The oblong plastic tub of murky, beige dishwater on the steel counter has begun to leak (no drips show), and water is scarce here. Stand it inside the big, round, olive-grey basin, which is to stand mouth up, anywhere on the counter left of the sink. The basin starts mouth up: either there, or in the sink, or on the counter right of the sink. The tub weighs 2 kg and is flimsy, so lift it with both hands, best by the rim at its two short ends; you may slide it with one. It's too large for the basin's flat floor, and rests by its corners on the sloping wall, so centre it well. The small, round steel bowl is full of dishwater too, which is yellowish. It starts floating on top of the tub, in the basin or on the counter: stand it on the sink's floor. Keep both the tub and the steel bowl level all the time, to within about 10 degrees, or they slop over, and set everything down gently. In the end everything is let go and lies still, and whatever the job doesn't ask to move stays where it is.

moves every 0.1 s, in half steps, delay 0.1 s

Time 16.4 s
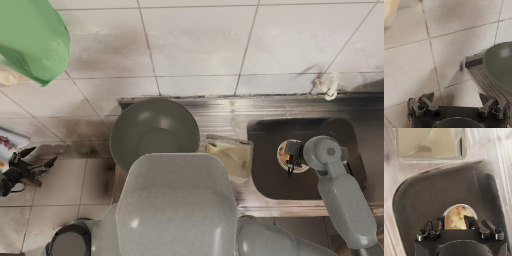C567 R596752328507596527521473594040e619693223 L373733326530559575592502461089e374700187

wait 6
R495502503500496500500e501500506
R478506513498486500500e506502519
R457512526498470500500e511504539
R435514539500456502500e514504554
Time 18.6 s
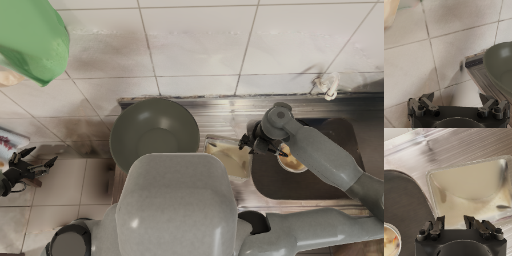C567 R554760336488599505408487537040e623669265 L373733326530559575592502461089e374700187

R541488474490476490500e482434502
R537490481492484492500e487450497
R524492490497492495500e491470498
R512496497e496488499
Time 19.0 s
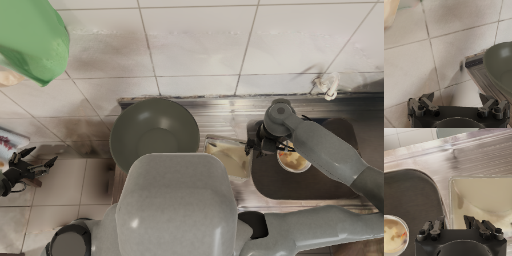C567 R561758330495600495402496519040e620656266 L373733326530559575592502461089e374700187

R506498499
hold
hold
hold
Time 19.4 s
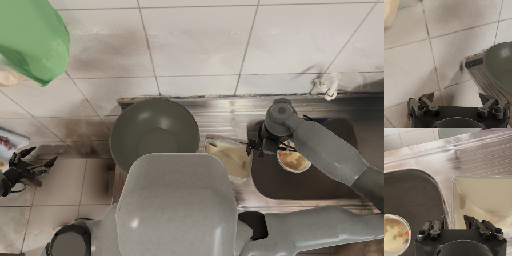C567 R562757330496600495402497519040e619654265 L373733326530559575592502461089e374700187

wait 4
L502500502e497500503
L506500509501506504500e488496511
L515498519500512508500e474492522
L521500530499518513500e459486536
L527500539499524515500e451482548
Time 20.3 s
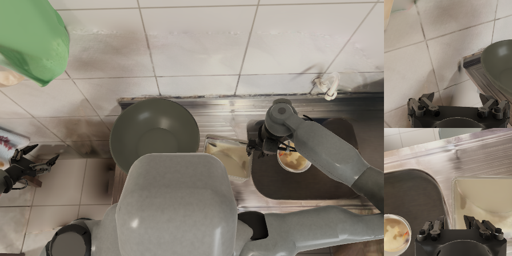C567 R562758330496600495402497518040e619654265 L375733329532560573590505456089e370699190

L537498545500530518500e444478560
L545500551501534522500e438476571
L556502557501540524500e436472586
L567504561502546526500e437470601
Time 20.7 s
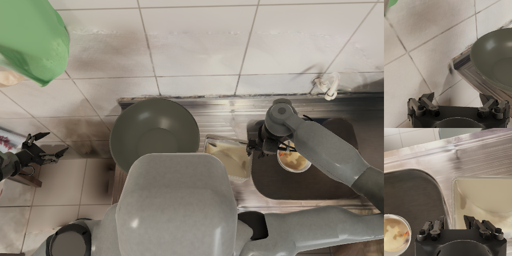C567 R562758330496600495402497518040e619654265 L383733339539565565576517437089e359695203

L577506560502548526500e440468614
L587510558502552528500e446466625
L597514556505556530500e455466635
L609516553505558530500e466466647
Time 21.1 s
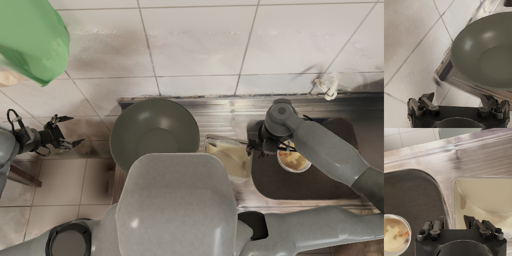C567 R562758330496600495402497518040e619654265 L400735351546573551544531416089e348688227

L617520545505560530500e480466656
L624522539507564529500e496470661
L630526532507566529500e511472666
L634528523507566531500e528474666
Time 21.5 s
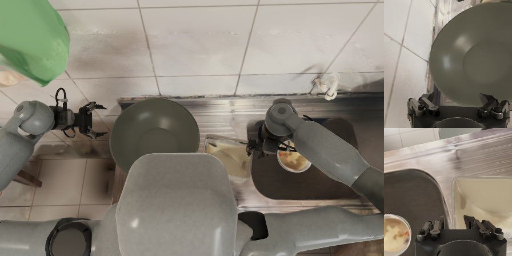C567 R562758330496600495402497518040e619654265 L425739359548581533495540408089e345682258

L638530514509566529500e545478662
L640530503510566526500e560482655
L638532495510564526500e575486647
L638534485512562526500e587490638
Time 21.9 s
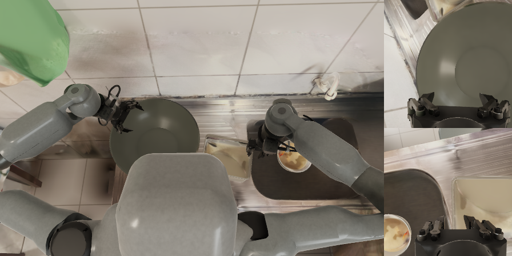C567 R562758330496600495402497518040e619654265 L453745361542589517446540426089e354677291

L635532480511562522500e596494626
L631528470511560520500e603498612
L624526468513556520500e609500598
L621522462514554517500e609502584
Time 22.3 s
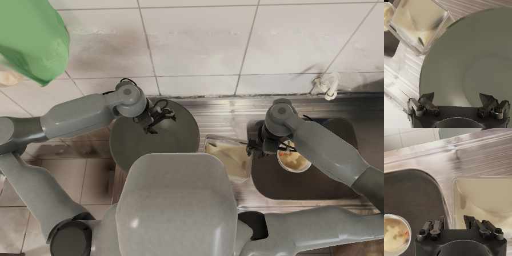C567 R562758330496600495402497518040e619654265 L480751356532594509414533460089e374676316

L612520460513550513500e606504570
L601516458513544511500e601504557
L591514459513540511500e594506544
L581512461510536510500e586506536
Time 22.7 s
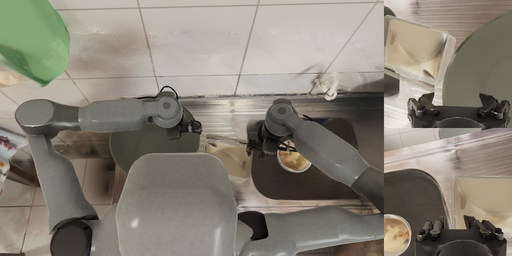C567 R562758330496600495402497518040e619654265 L502755348525596508403526495089e395677329

L568508464510530506500e571506525
L551504474507522505500e555504516
L538504479505516503500e541504511
L524502490504510501500e524502507
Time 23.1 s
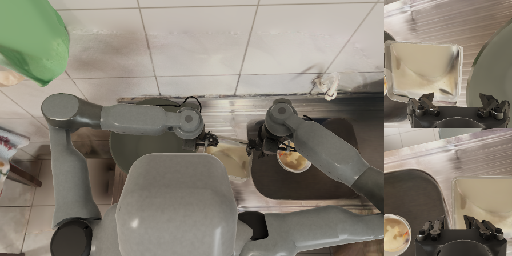C567 R562758330496600495402497518040e619654265 L515757341522597509403521516089e408678335

L507500496e509500502
L502500500
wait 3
R498510500
R496518501
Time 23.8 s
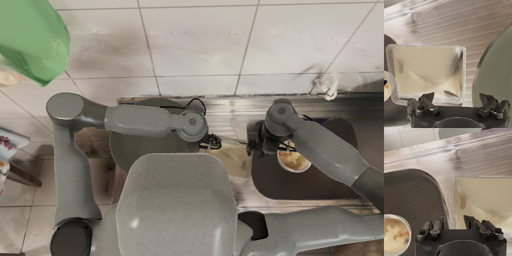C567 R562758330496600495402497518040e619654265 L517757340522597510404520519089e411678335

R493522497e491484516
R495522497e489480515
R501518496
R499516496
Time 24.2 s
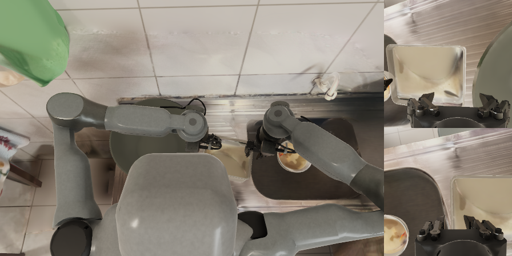C567 R561761330495600495402496518040e619653267 L517757340522597510404520519089e411678335

R497516497498502498500
R496514499
R498510500
R500508502
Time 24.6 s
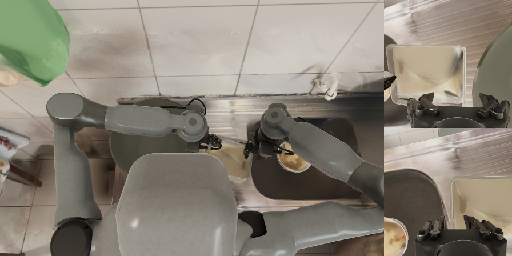C567 R561764329496600494402497519040e618652269 L517757340522597510404520519089e411678335

R500510502
R500510502
R498510500
R498510500
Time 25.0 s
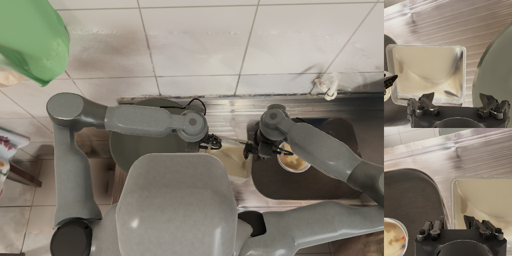C567 R561766329497600494402498519040e618653270 L517757340522597510404520519089e411678335

R498510500
R498510500
R498510500
R498512500
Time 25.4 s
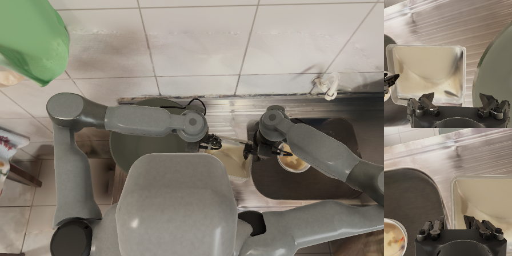C567 R561768329497600494402498519040e618653271 L517757340522597510404520519089e411678335

R498512500
R498508500
R498502502500502502460e495488503
R498500502500502502460e496488501
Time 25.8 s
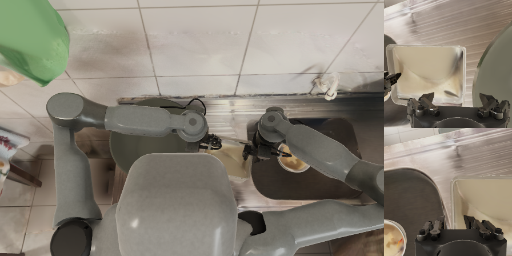C567 R561770329496600494402497519034e618654272 L517757340522597510404520519089e411678335

R505498503502500498471
R499498504502500500491
R495498503
R495498503
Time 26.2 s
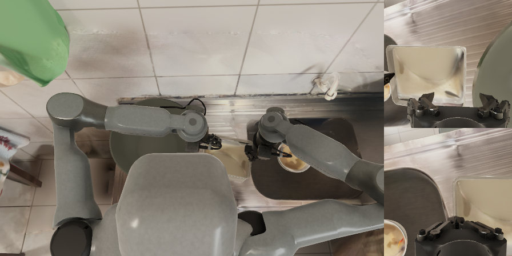C567 R561770329497600494402498519003e618653272 L517757340522597510404520519089e411678335

R497498503
hold
hold
hold
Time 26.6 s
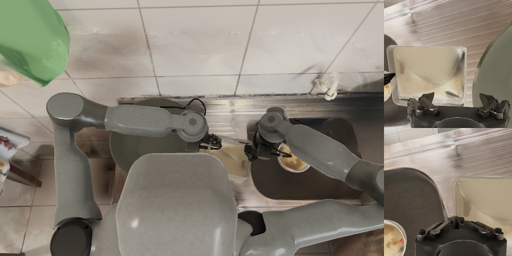C567 R561770329496600494402498519003e618653271 L517757340522597510404520519089e411678335

hold
R503498503 L500500500500500500460
R508498506 L500500500500500500460
R512498508 L500500500500500500461
R512498508 L500500500500500500480e502472500
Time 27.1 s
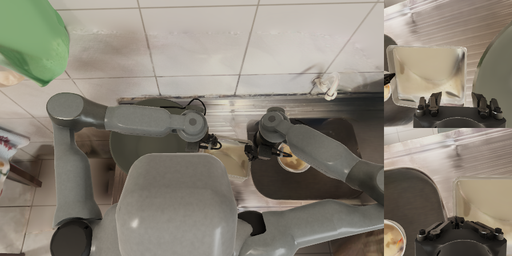C567 R561770329496600494402497519004e618653271 L517757340522597510404520519054e411677335

R514500509 L500500500500500500491e504466499
R516500509e495490503 L497500503
R516500509e495488503
R519498510
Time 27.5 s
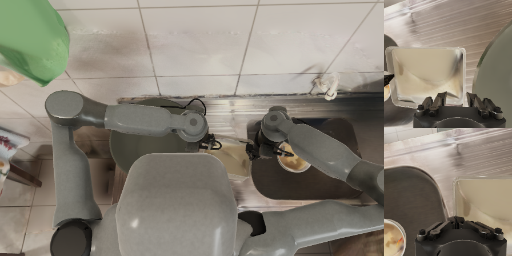C567 R562770330495600494402496519004e618652271 L517757340522597510404520519040e411674335

R521498510
R519498510 Le502478498
R516498509 Le502478500
R514500507
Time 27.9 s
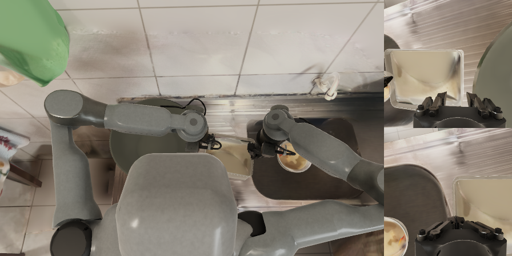C567 R564770331495600494402496519004e617652271 L517757340522597510404520519040e411673335

R516500509e495488503
R516500509e493486504
R518498508
R516498507
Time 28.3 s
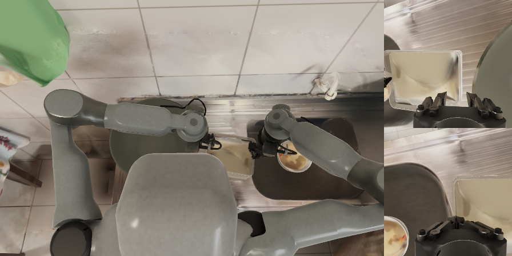C567 R565770332495600494402496519004e617650271 L517757340522597510404520519040e412672335

R513498505
R512498506
R509498504
R509500504
R509500504
R509500504
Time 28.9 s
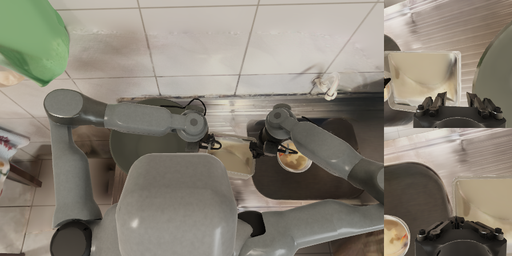C567 R566770332495600494402496519004e617650271 L517757340522597510404520519040e412671335

R507500503
hold
hold
hold
L502512502500498500487
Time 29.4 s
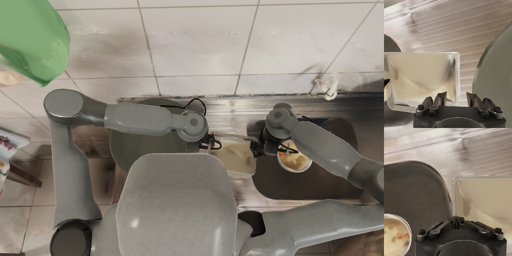C567 R567770333496600495402497519004e617650271 L517757340522597510404520519040e412671335

L502522502500498500487
L502528502498500500490
L503524503
L503522503
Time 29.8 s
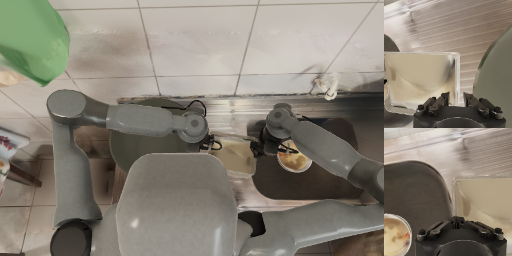C567 R567770333496600495402497519004e617650271 L518760341522597510404520518028e413673335

L502520502
L502518502500498500500
L503516503
L502514502
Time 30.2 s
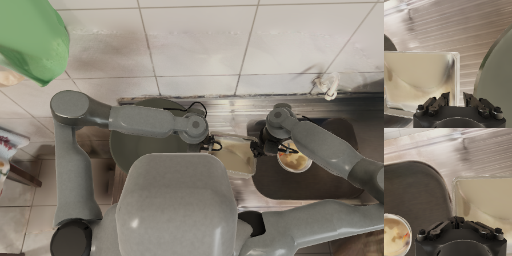C567 R567770333496600495402497519004e617650271 L518764341522597510404520518027e413675336

L502514502
L502510502
L500510502e500520500
L500508502e500522500
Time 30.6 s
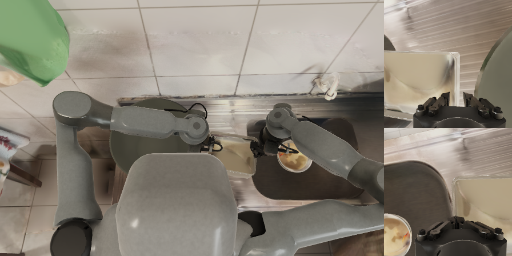C567 R567770333496600495402497519004e617650271 L519766341522597510404520517027e414677336

L502508500
L503508503
L503508503
L502510502
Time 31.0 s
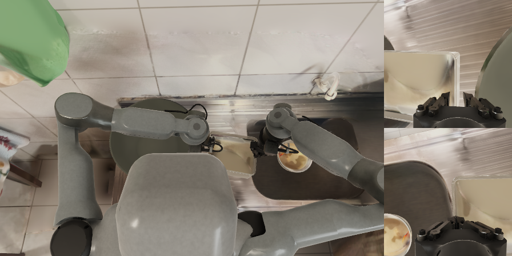C567 R567770333496600495402497519004e617650271 L519768341522597510404520517027e414679336

L502510502
L502510502
L502510502
L502512502
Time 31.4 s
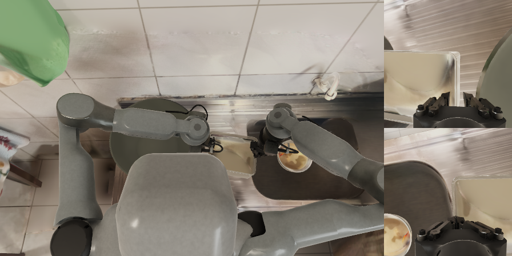C567 R567770333496600495402497519004e617650271 L519770341522597510404520517027e415680336

L500510502
L500504502502500500472
L500502502502500500472
L500502498500500500482
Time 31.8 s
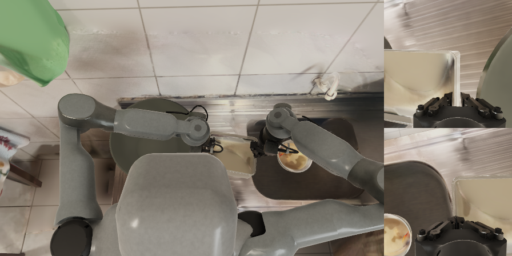C567 R567770333496600494402497519004e617650271 L520771342523597510404521517011e415681336

L497502497500500502495
L498502498500502502495
L498502498500502502495
L498502498
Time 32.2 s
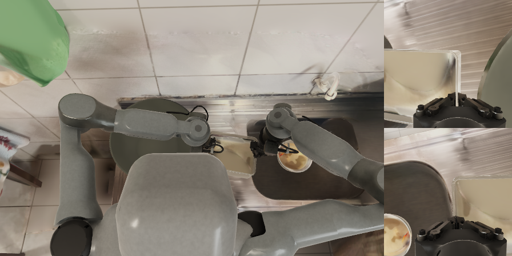C567 R567770333496600494402497519004e617650271 L520771342523597511404521517006e416681336

L497502497e496510499
L498502498e496510499
hold
hold
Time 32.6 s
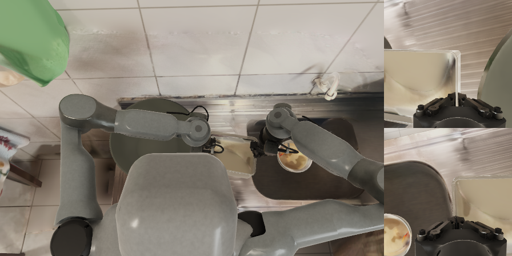C567 R567770333496600494402497519004e617650271 L520771342522597511404520518006e416682336

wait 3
R500488498 L498490498
R499478496500504500497 L498478500498502500495
R500458498500506500497 L499458504500506500495
R502446502502508500497 L503440514502508498495
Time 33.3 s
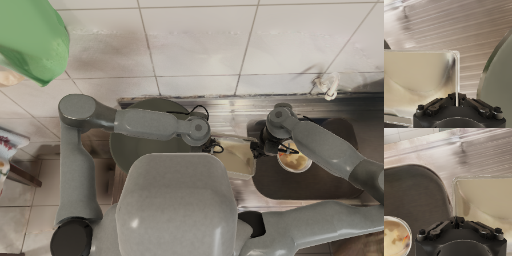C567 R566767331495600493402497521004e616649269 L520770341521597509404519519005e415681336

R503434503503508497497 L504428516502508498495
R504428499503508497497 L505422513502508498495
R506424501503508497497e494476463 L507418515502508498495
R504424501503510497497e494480463 L508418517503508497495
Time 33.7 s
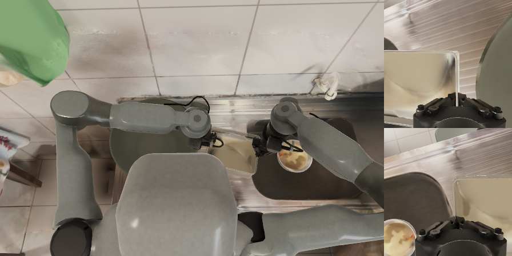C567 R565755330495600493404497527004e614642264 L520757342522597507405520525005e414674336

R503432503504508499497 L506424517503506497495e496442493
R502438502502508500497 L504428518502506498495e498438490
R497442503502508500497 L498434517502506498495
R491442506502506498497 L491436516
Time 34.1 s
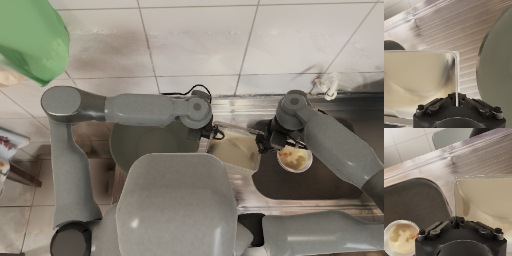C567 R565742329494600494405497532004e612637258 L520745343522597506407520531005e413665334

R484460510 L483452514
R481478515503498497497e488484511 L478468513e476464485
R476490512e492490518 L473480508502496500495e474464483
R476492510 L471482507
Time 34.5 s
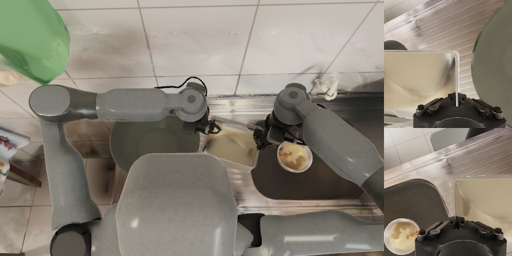C567 R561736330495600495406497533004e609631259 L516738345523597506407520531005e409660332

R475494508500496500497 L473486506
R474498510 L471490507502496498495
R474500510500496500497 L471490507502494500495e472480484
R474500512500496498497 L471490507e474476483
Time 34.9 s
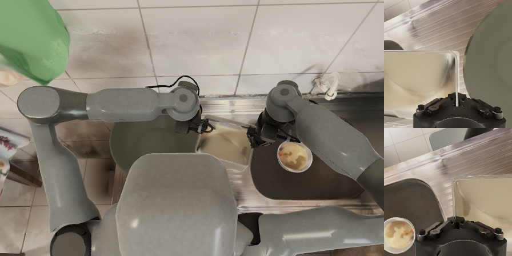C567 R555735331495600495405497530004e606629263 L510738346523597506406520529005e404658330

R476500512 L471490507502496500495
R474500512500496500497 L471492507502494498495
R476500512 L473492506
R476500512500496500497 L473490506502496498495
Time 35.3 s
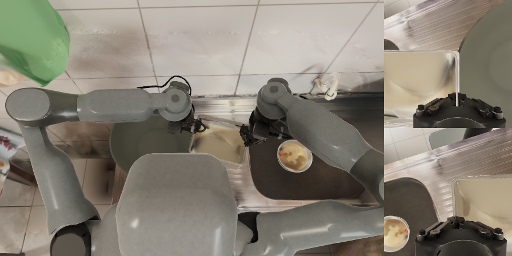C567 R550735333495600494404497527004e603626268 L504738346522597507405520526005e399655327

R476500512e494500526 L473490508504496499495e473482481
R474500512500496500497e494502528 L471490509504496499495e475480481
R474502512 L471490507502494500495
R474502512500496500497 L471490507
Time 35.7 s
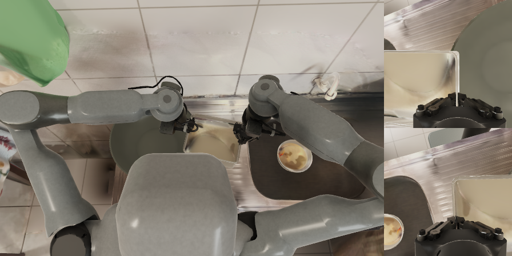C567 R544735335495600494403497524004e601625272 L498737346522597508405520523005e393654324

R474500512 L471490507502496500495
R476500512502496498497 L473490506502496500495
R476500512e492504527 L473490506502494500495
R474500512500496500497e496508528 L471492507502494498495
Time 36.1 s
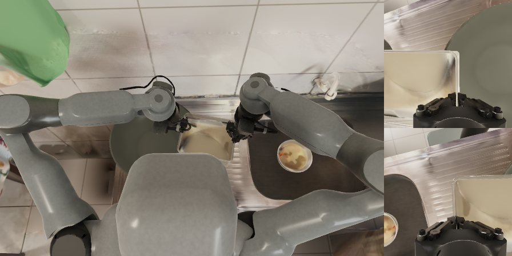C567 R539735336496600494402497521004e598623277 L492737347522597508404520520005e388654322

R472500513 L471492507
R474502512500496500497 L471492507504496499495e474488477
R474502514 L471490509e477486479
R474500512500496500497 L471490509504496499495
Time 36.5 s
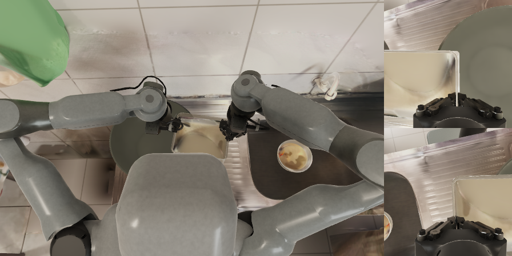C567 R533735338496600494402497518004e595623282 L486738347522597509404520517005e383654318

R476500512e491506525 L473490508502494500495
R476500512500498500497e494508526 L473490508
R474500512500498500497 L471490509502496500495
R474500512500496500497 L471492507502494500495
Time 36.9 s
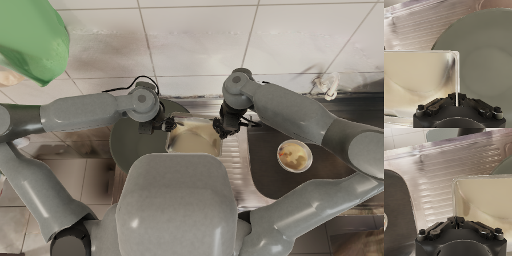C567 R528735340496600494401497516004e592623287 L481737347521597510403520515005e379654315

R474502512 L471492507504494499495
R472502513500496500497 L471492509
R472500513e487506525 L469490509504496499495
R474500514500496500497e491510525 L471490509
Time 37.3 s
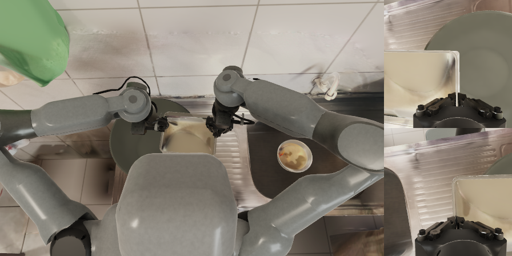C567 R522735342496600494401497513004e588622291 L475738348521597510403520511005e374655311

R474500512 L473490508502496500495
R476500512500498500497 L473490508502496500495e482490475
R474500512502496500497 L471490509502494500495e480490474
R472500513 L471492507502494500495
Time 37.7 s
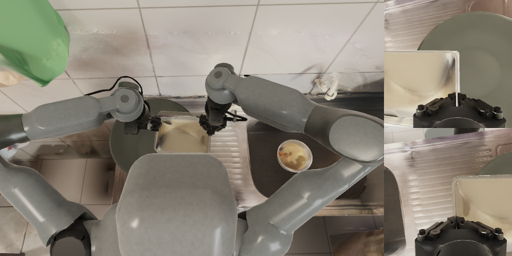C567 R516735344497600494401497510004e585623296 L469737348521597511402520509005e370655307

R472500513500496500497 L471492507
R472500513e487510525 L471492509504496499495
R474500514500498500497e489512525 L471490509504496499495
R474502512500498500497 L473490506502496500495
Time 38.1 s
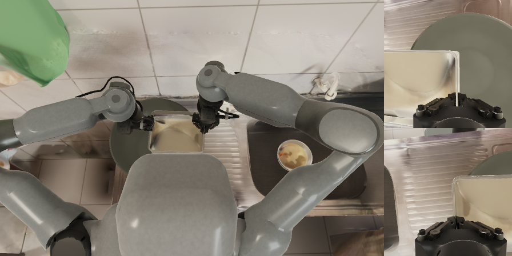C567 R511735345497600494400497507004e581622300 L463737348521597512402520506005e366656303

R474500512500496500497 L471490509502496500495
R474500514 L471490509504494499495
R474500514500496500497 L471492509504494499495
R474500512 L471492509e484494475
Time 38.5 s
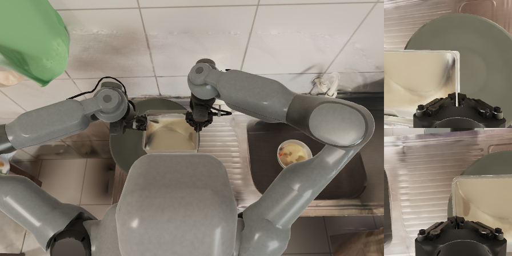C567 R505735347497600493400498504004e577623304 L457737349520597512402520503005e362657298

R472500513500498500497 L471490509502496500495e486492474
R472500513500496502497e486512522 L471490509
R474504514e489514523 L473494508504496499495
R476508514500498500497 L473500508504494499495
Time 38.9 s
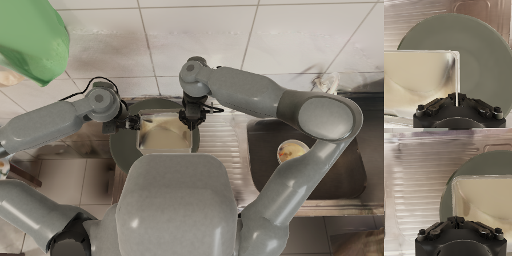C567 R499735349497600493400497501004e572623307 L452738349520597513402520500005e359657294

R474510514502498500497 L473500508
R474510512502498500497 L473502508502496500495
R476510512500496500497 L473502508502496500495
R476510514e485518524 L473502508502494500495
